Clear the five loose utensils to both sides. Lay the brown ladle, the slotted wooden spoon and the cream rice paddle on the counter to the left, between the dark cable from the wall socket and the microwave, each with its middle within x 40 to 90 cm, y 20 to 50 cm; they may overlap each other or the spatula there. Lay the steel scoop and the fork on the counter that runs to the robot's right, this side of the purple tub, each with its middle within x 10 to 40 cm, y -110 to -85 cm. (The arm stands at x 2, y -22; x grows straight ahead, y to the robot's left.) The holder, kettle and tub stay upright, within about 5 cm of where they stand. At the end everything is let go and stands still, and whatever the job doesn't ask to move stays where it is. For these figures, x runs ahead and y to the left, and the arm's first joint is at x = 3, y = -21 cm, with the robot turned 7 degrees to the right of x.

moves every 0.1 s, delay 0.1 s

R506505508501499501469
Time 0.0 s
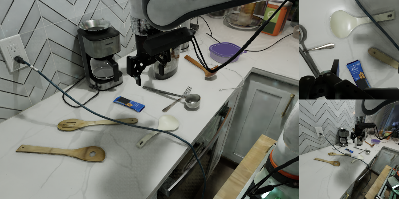C538 R502605409506600503418507443088e607523359

R512510515501499501469
R524522533506493506471
R534530548510488511481
R546538560516480518490
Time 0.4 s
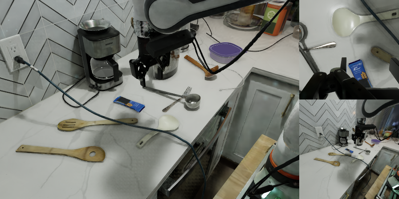C538 R503609413504600504419505441063e608523359

R554541564520475523500
R558543560520475524500
R559545554518476523500
R552542542513483517500
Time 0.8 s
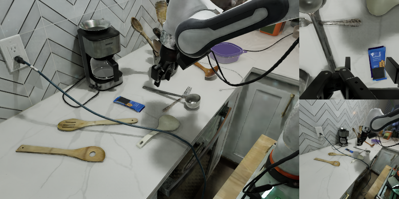C538 R515622434481597518433501425056e617524355

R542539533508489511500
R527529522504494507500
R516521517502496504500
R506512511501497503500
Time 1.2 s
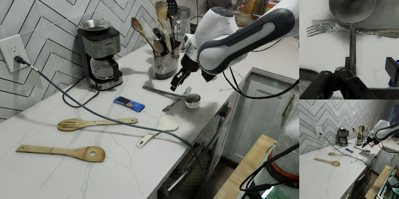C538 R529634445469592523442501419056e623524357

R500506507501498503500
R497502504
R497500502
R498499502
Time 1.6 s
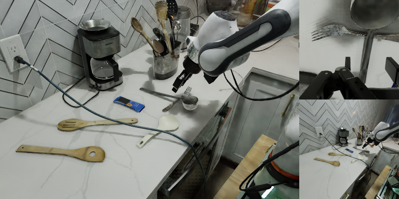C538 R530637446468592522443500418056e622524359

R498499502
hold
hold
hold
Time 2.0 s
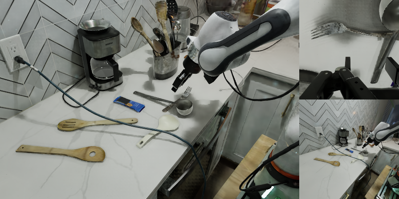C538 R530637447466591523443500418056e622524359

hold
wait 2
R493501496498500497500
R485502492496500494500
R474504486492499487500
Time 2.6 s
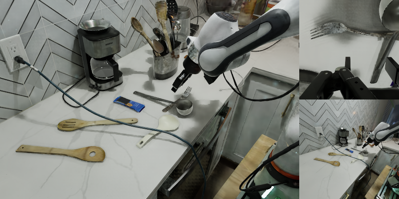C538 R529637446466591523444500417056e622524360

R465505483488500481500
R466504487490500483500
R470504493494501487500
R483504500497502491500
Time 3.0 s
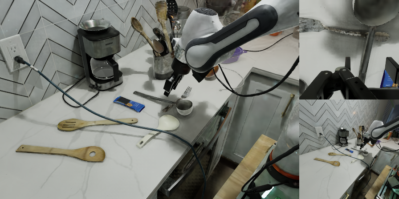C538 R520638440476596513446498416056e615523362

R493503503499502493500
R500500504500502495500
R503497503500502495500
R504496502500502496500
